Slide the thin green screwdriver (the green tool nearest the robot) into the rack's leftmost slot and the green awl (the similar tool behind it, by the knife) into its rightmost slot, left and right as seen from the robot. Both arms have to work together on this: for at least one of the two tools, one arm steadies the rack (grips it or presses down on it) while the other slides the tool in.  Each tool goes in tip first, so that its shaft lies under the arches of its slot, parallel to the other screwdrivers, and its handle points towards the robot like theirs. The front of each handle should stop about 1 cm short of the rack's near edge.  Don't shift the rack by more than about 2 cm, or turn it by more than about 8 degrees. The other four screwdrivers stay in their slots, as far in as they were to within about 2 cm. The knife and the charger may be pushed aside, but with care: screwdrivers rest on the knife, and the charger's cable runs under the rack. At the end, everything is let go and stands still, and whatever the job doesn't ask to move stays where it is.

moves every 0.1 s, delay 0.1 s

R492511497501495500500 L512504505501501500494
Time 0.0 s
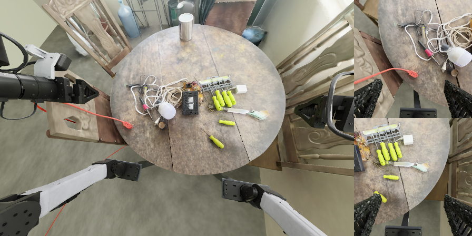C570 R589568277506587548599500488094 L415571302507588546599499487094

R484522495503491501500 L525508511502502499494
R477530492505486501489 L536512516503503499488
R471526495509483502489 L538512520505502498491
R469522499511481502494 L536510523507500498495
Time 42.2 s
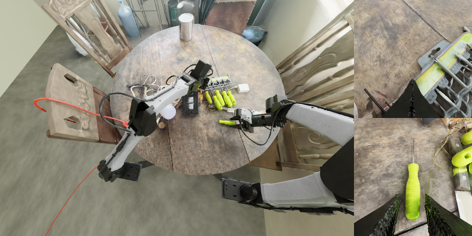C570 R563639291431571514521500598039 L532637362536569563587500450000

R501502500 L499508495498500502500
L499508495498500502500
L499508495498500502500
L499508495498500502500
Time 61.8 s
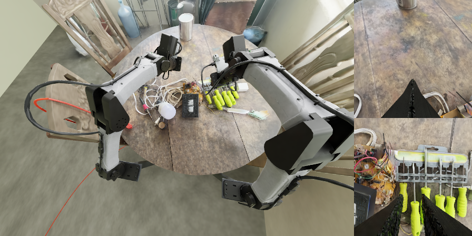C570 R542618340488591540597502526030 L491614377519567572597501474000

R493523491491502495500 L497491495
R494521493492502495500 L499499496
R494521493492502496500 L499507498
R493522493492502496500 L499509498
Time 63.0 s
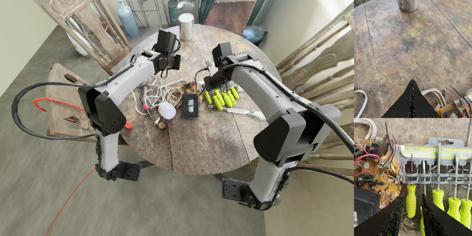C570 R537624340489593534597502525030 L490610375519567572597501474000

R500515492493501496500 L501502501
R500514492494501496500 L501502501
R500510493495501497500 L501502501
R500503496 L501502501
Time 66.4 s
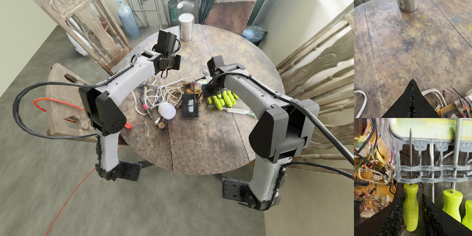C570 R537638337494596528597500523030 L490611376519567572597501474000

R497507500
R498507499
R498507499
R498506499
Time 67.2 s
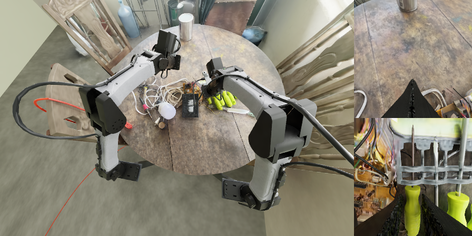C570 R537639337493595529597500523030 L490611376519567572597501474000

hold
hold
R500500500500500500482
R500499500500500500482
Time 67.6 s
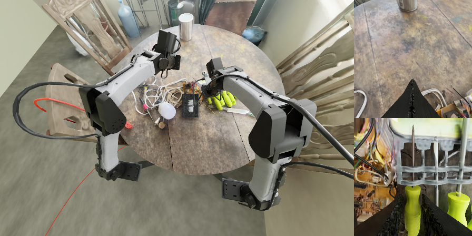C570 R537640337493595529597500523026 L490611376519567572597501474000

R500500500500500500490
R500499499500500500492
R500499499500500500492
R500499500500500500492
R501500498
R501499497
R501500495
R502500494
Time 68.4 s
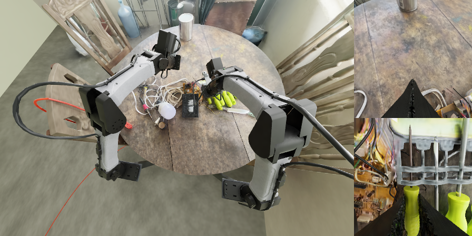C570 R537640337493595529597500523020 L490611376519567572597501474000

R502500494
R502500494
R502500494
R501500494
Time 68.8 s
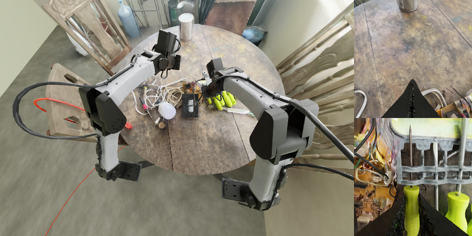C570 R537639337493595530597500523020 L490611376519567572597501474000

R502500494
R502500494
R501500494
R502500494
R502499494497500499490
R502498493496500499490
R502498493496500499490
R501498494497500499490
R501498494497500499490
R501497494497500499490
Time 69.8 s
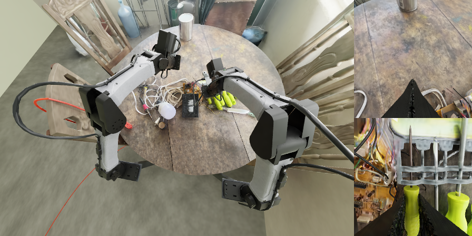C570 R537639337493595530597500523020 L490611376519567572597501474000

R501498495497500499490
R501497497
R500497500
R499497503
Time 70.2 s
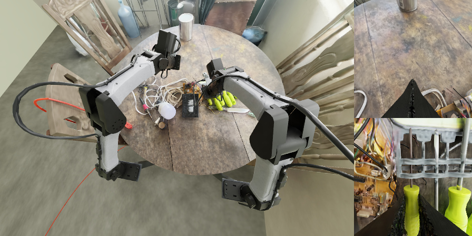C570 R537640335494596527597500523020 L490611376519567572597501474000

R499497504
R499498505
R499498505
R499498504
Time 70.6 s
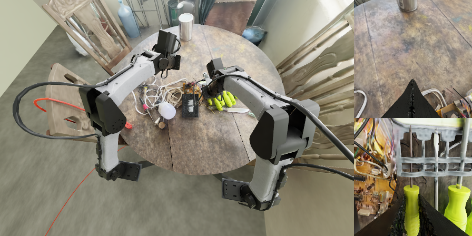C570 R537639334494596526597500523020 L490611376519567572597501474000

R499499503
R499499503
R499499503
R499499503
R500500502
R500500502
R500500502
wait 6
R500500502
R500500503
R499501503
R499500504
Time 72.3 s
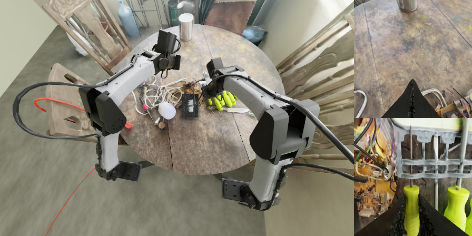C570 R537639335494596527597500523020 L490611376519567572597501474000

R500500503
hold
hold
hold
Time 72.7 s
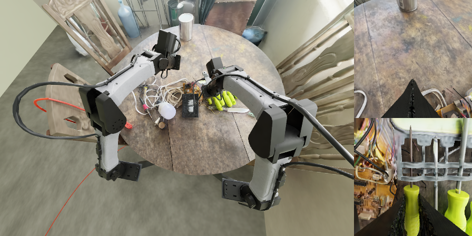C570 R537639336494596528597500523020 L490611376519567572597501474000

R500499500499500500514
R500499500499500500510
R501500498499500500506
R502503495
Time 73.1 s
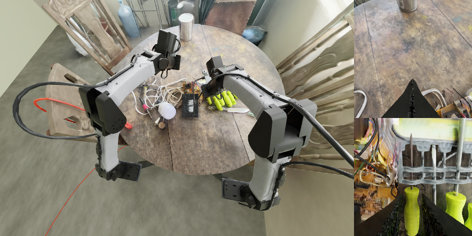C570 R536638338493595529597500523030 L490611376519567572597501474000

R502505494497500499500
R502505494
R502496493
R502487493
R502471493
R502457495
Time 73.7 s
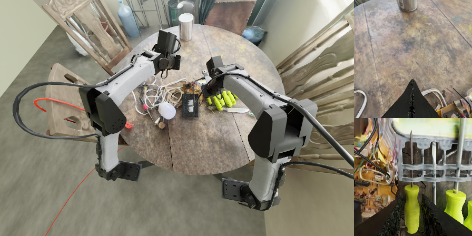C570 R537637336494596527597500523030 L490611376519567572597501474000

R509447493503500501513
R517443487505500501513
R527438481508500502525
R533431480511499503518
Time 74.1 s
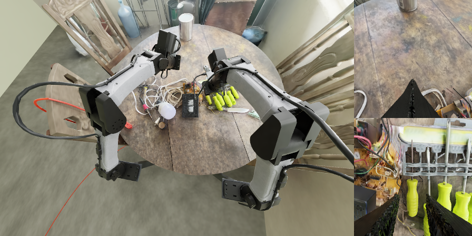C570 R537628335494596528597500523046 L490611376519567572597501474000

R527445487510499503509
R516464494507499502500
R504483496503497502500
R500493495501497501500
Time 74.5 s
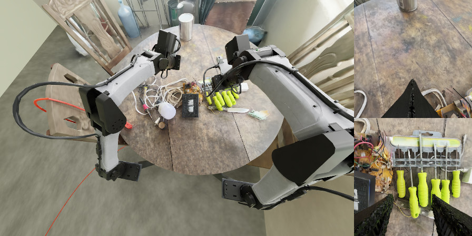C570 R546614332494593536598498521059 L490611376519567572597501474000

R499493495501497502500
R500493495501498502500
R499490497502498502500
R499487499503499502500
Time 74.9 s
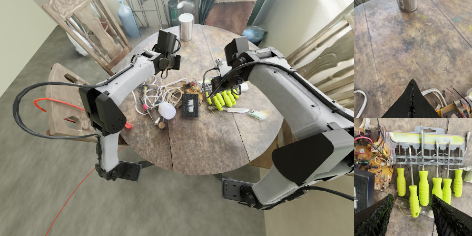C570 R546615331493594534597499522059 L490611376519567572597501474000

R499487500503499501500
R499491500
R499497501
hold
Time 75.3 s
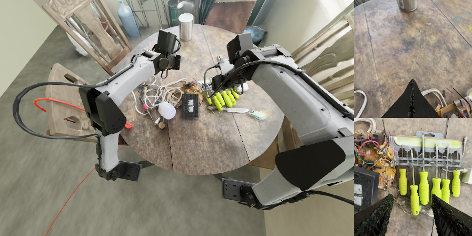C570 R545612331492593537597499524059 L490611376519567572597501474000

R501502501
R501502501
R500502501
R500502501
R500502501
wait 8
R500502500
R500503500
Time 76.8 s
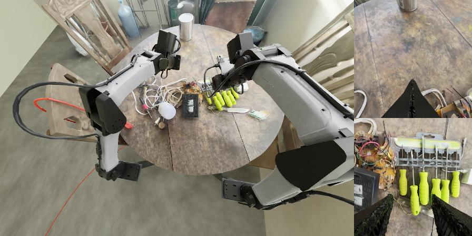C570 R545611331492592537597499524059 L490611376519567572597501474000

R501503500
R501503500
R501503500
R500502500
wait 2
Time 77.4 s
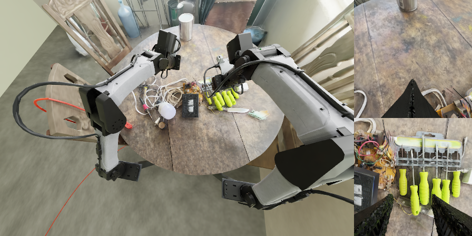C570 R545612331492593536597499524059 L490611376519567572597501474000

hold
hold
hold
hold
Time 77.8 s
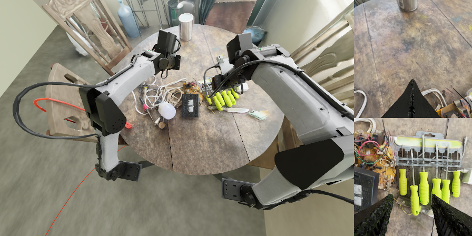C570 R545612331492593536597499524059 L490611376519567572597501474000

hold
hold
hold
hold
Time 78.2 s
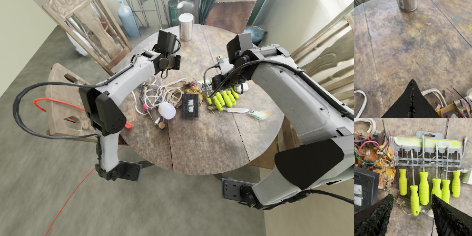C570 R545612331492593537597499524059 L490611376519567572597501474000

hold
hold
hold
hold
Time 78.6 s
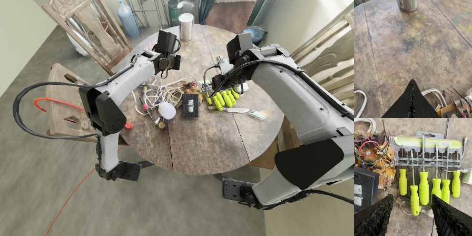C570 R545612331492593537597499524059 L490611376519567572597501474000

done
